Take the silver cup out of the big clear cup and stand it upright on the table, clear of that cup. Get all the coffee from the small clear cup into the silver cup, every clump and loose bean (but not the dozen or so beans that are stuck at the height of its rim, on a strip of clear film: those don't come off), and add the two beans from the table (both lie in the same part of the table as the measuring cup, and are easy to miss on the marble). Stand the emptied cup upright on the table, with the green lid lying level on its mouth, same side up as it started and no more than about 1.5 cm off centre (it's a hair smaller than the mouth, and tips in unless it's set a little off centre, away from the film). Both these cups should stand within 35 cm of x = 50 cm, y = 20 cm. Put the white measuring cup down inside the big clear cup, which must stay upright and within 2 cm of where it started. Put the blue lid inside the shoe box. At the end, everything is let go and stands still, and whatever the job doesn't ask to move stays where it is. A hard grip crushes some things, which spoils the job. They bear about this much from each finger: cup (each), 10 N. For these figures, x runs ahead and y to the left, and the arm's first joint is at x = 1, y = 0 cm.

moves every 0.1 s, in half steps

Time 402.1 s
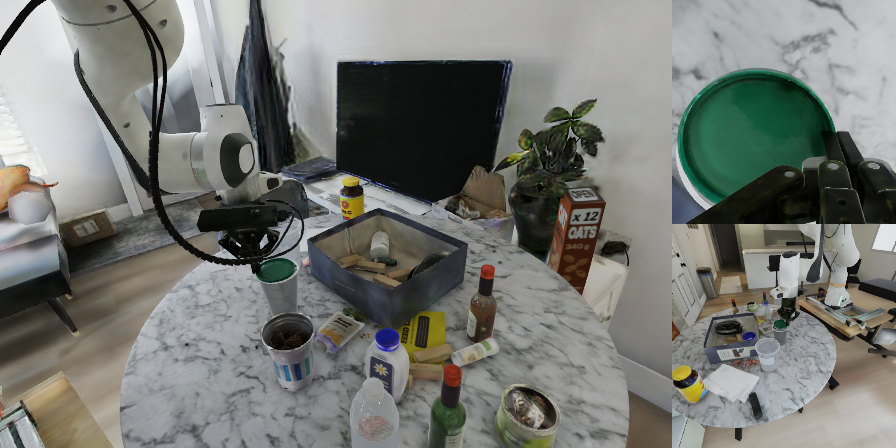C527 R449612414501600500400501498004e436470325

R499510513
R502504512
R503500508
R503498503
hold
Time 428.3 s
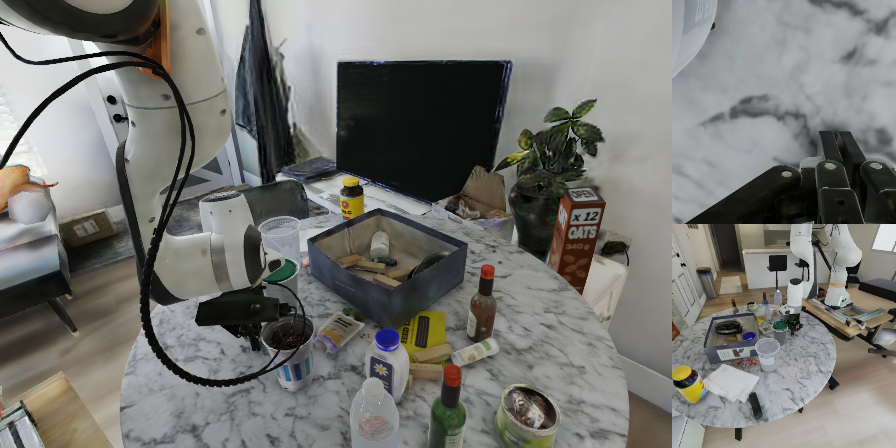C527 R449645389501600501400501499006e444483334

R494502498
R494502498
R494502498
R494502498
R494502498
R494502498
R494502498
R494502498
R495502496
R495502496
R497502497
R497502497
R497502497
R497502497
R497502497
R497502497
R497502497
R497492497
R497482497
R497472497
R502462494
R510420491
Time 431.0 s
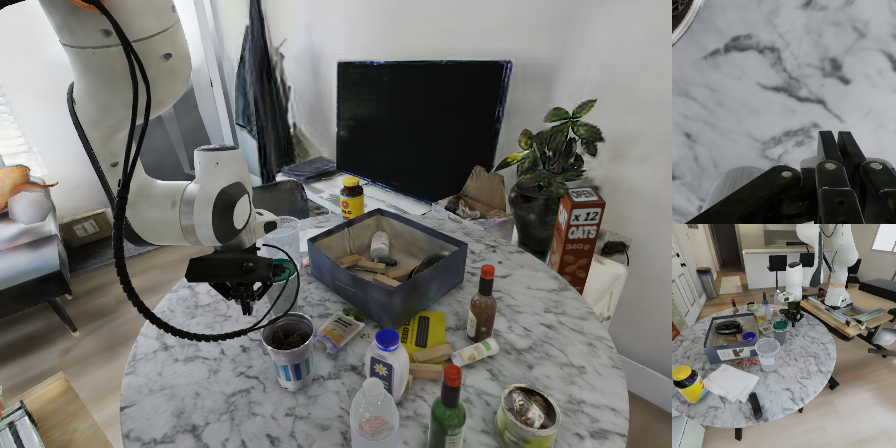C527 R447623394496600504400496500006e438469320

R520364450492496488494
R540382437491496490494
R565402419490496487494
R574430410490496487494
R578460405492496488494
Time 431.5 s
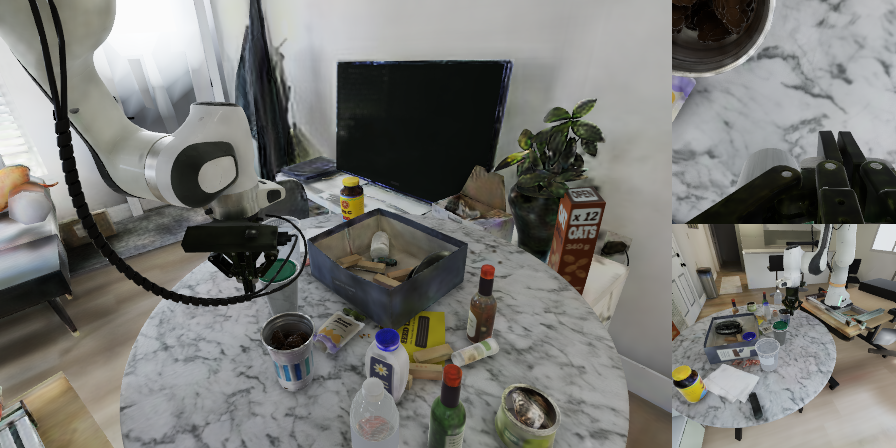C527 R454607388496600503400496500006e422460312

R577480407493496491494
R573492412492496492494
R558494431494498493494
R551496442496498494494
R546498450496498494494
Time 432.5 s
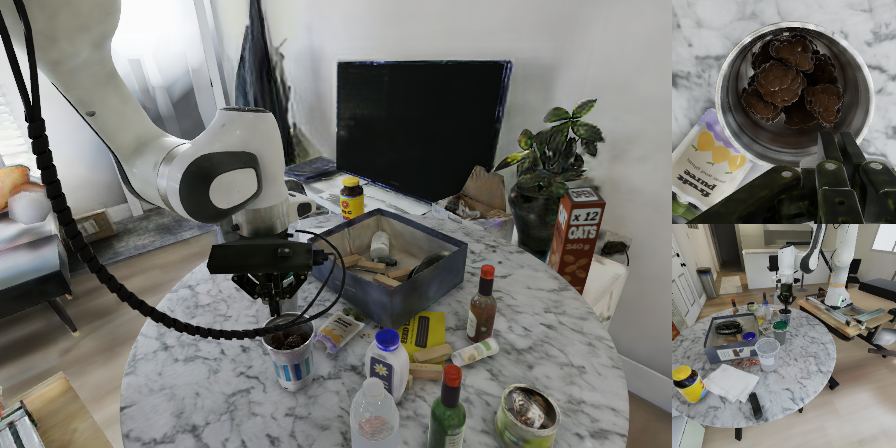C527 R468608373498600501400498501006e422459308

R532502472498494495494
R531502474498494495494
R530500476501496494494
R526498481501496494494
R522496483501496494494
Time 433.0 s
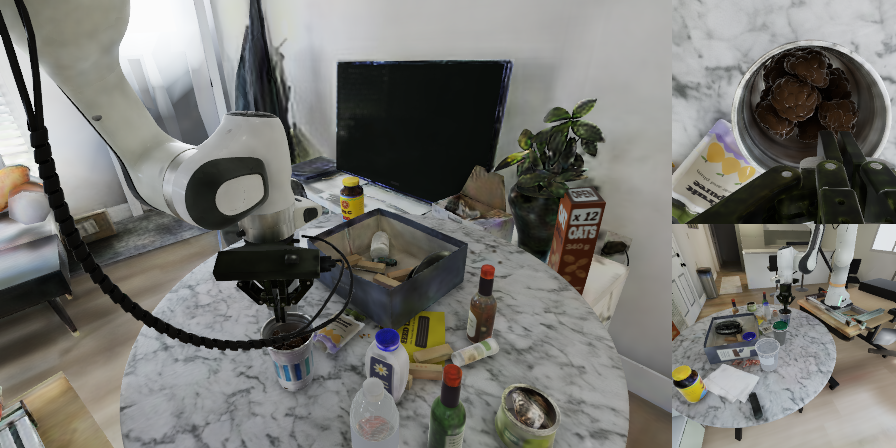C527 R470610371498600501400498501006e424459308

R520494485499496493494
R517494486499494493494
R517494486499496493494
R517494486499496493494
R514494487498496495494
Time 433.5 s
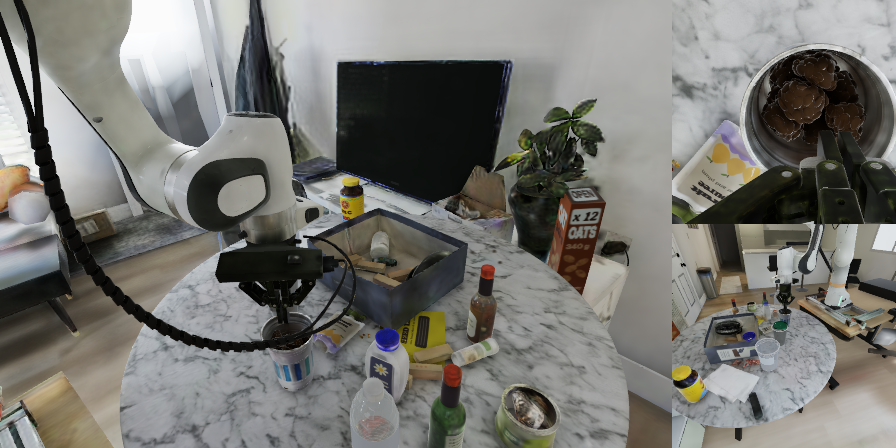C527 R472610371499600501400499499006e424459308

R509494489
R505494493
R502494494
R502494496
R500494496
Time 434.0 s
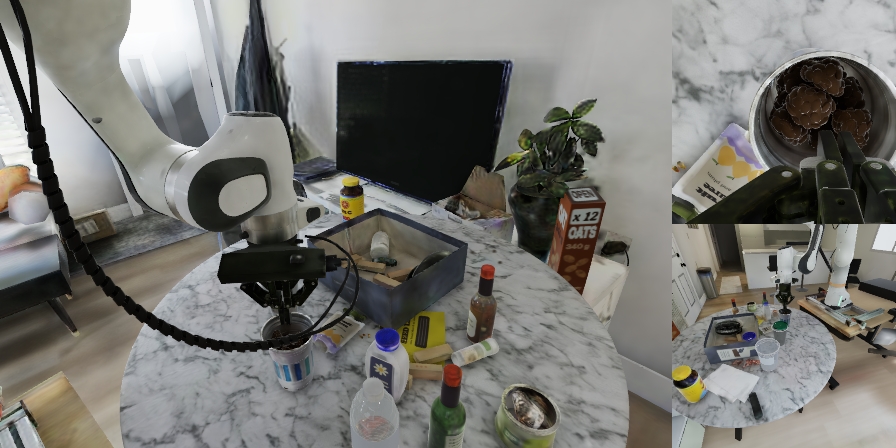C527 R473609370500600500400500498006e424459307

R499496497
hold
hold
hold
R497500503
R497500503
R497500503
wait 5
R499508502
R499516502
R499522502
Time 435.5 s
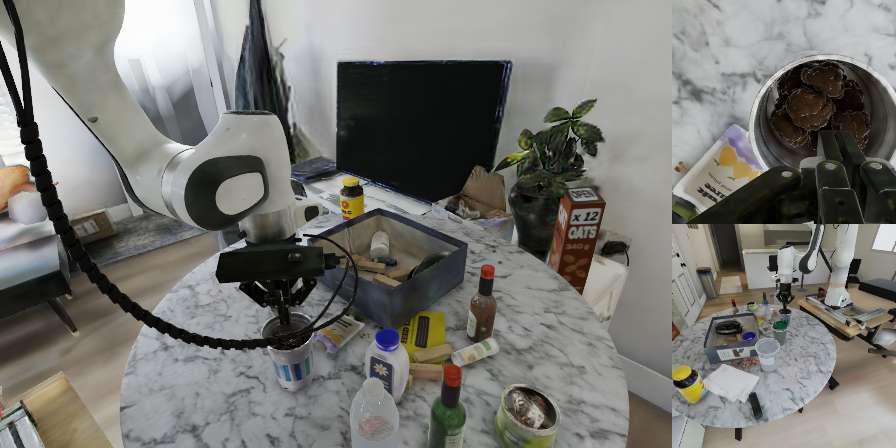C527 R472609369501600499400501497006e423459307

R499522502
R501526503
R502528505
R504532506
R503532508
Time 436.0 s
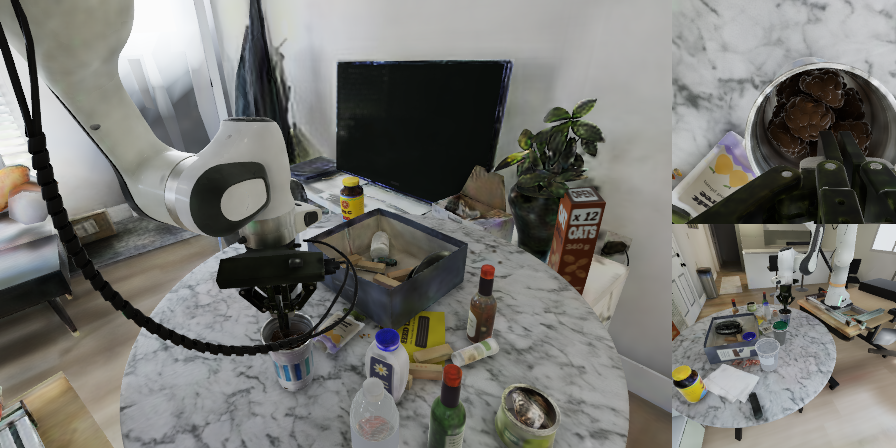C527 R472612368501600499400501497006e425459308

R503526508504504502494
R505520509504504502494
R505514509504504502518
R505512509503504499518
R507512509503504499517
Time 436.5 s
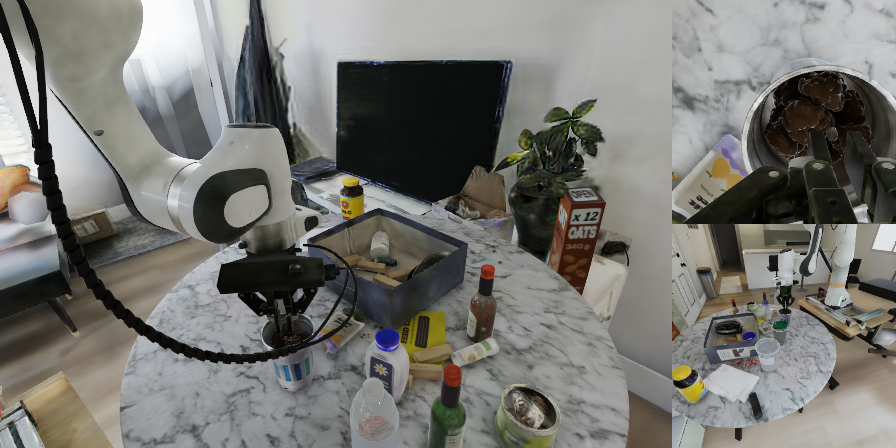C527 R472613368500600499400500497020e428460308

R505512509502504501507
R504510506
R504508506
R506504507
R504500506
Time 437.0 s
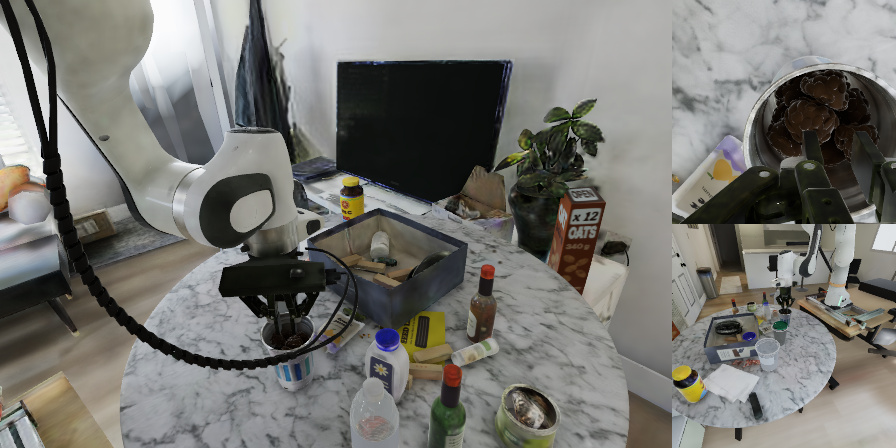C527 R472615369500600500400500499024e430461308

R503498503
hold
hold
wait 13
R498470499
R498440499
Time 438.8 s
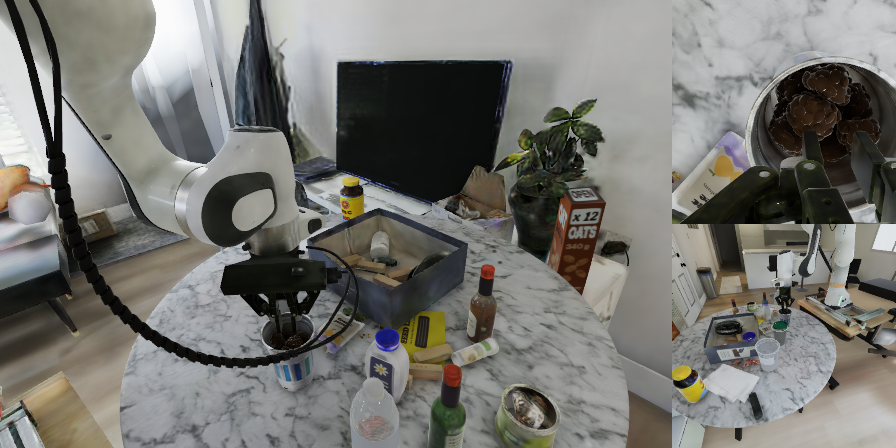C527 R472614370499600500400499499024e428461308

R491404516496514500540
R486378527492530499540
R481366540487542499540
R476360546487548501540
R473362552487554501540
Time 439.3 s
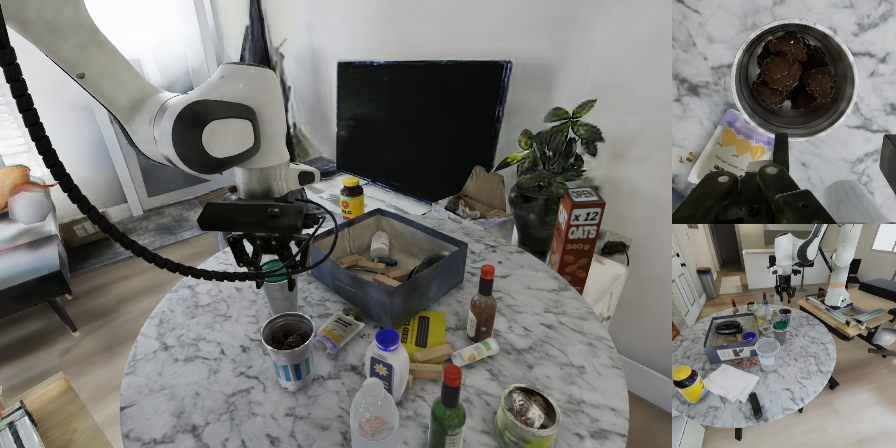C527 R469593376498600494402499519059e409456308

R472366555488556503534
R470368559489556504524
R469372561491558505515
R470372564491558507506
R470374565491558507500
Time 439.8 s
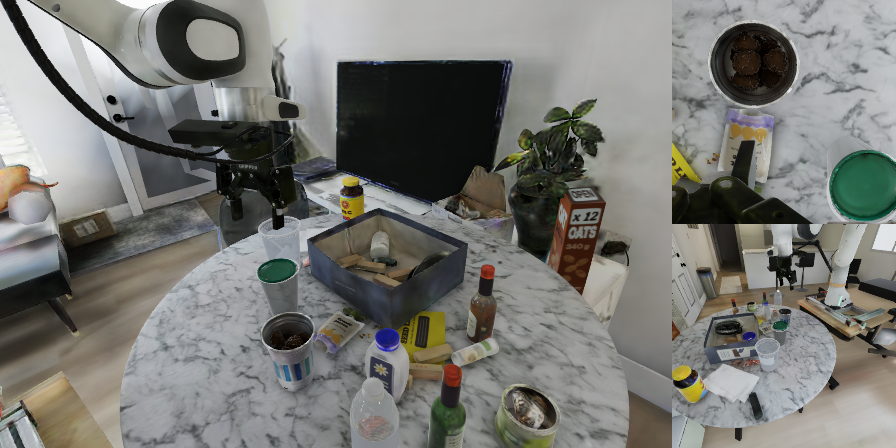C527 R463569385494599486414502551088e397455308

R479410550495542507500
R489448535499526506500
R497482518503514508500
R501498509503510508500
R501502509503508508500
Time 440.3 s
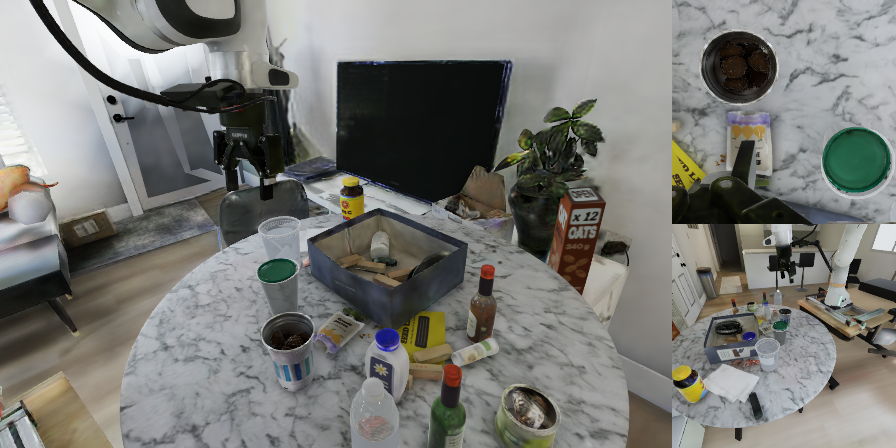C527 R461560389492599485421503561088e397456308

R502502510503506508500
R502502510504504506500
R502502510502502505500
R501500509
R499500506
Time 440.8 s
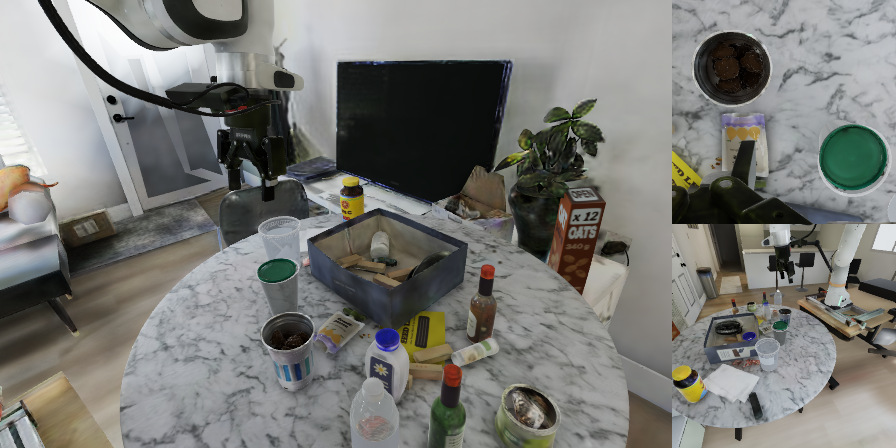C527 R462560390489598487422500563088e399456308

R498500504
hold
hold
hold
hold
R502498496
R502498496
R502498496
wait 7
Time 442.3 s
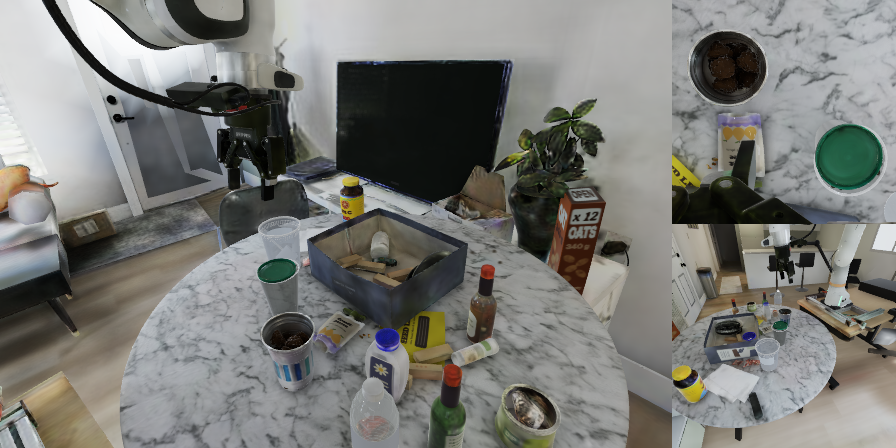C527 R461560391489598487422500563088e399456308

hold
hold
hold
hold
hold
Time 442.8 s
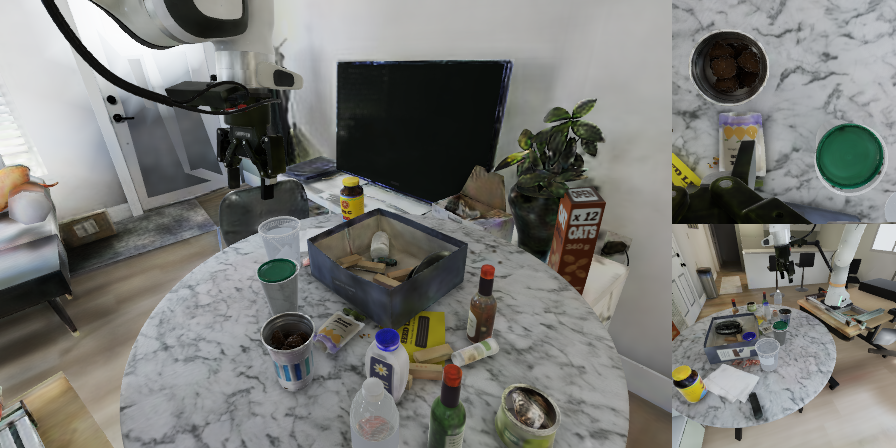C527 R461560391489598487422500563088e399456308

done
